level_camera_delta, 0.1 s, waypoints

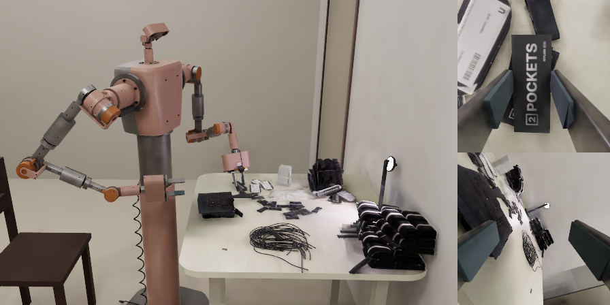R -205 775 1686, 98 0 18, 7 -92 -39, 70. L 56 889 1978, 15 94 -31, -89 0 -45, 37. Camera 917, 0 34 94, 100 0 0

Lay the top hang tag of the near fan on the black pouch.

R500500500500500499501 L491466484499500499497
